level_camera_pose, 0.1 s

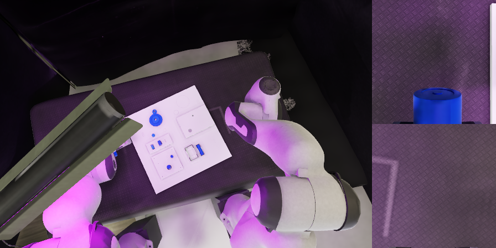R 269 1109 302, 0 100 0, 90 1 45, 30. L -317 1153 131, 2 100 1, 90 -2 43, 32. Camera 1257, 0 98 21, 100 0 0
R567777326500600500590501545030 L421788283502600501590498543032

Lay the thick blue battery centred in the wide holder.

R567777326500600499590501544031 L431788281501600500590499545000
